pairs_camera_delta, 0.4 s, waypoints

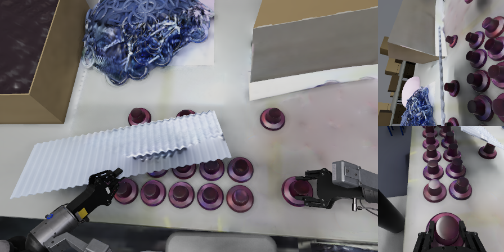R 278 153 716, -70 15 70, 19 -90 39, 41. L -171 119 712, 62 -55 56, 16 79 60, 8. Camera 860, -10 -40 -91

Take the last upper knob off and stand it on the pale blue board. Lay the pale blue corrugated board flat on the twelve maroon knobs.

R: position x=+0 y=+0 z=+0 rotation rx=+0.1 ry=+0.0 rz=+0.0 grip=-41 | L: position x=+77 y=+58 z=+14 rotation rx=+12.5 ry=+5.2 rz=+10.6 grip=-8
